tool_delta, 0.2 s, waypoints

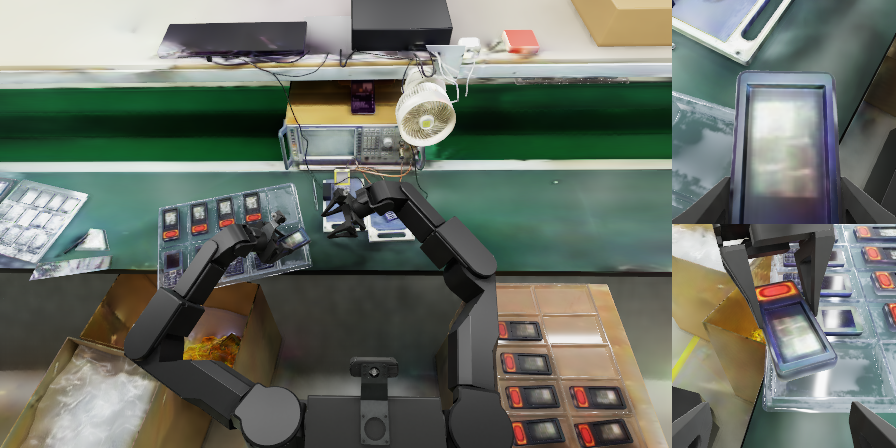R -45 928 630, -86 48 -20, -23 -1 97, 70. L -169 985 605, 61 71 35, 51 -1 -86, 53. Camera 1860, -2 83 56, 100 3 0

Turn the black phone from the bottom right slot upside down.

R501498529501500500501 L501497488491501509489
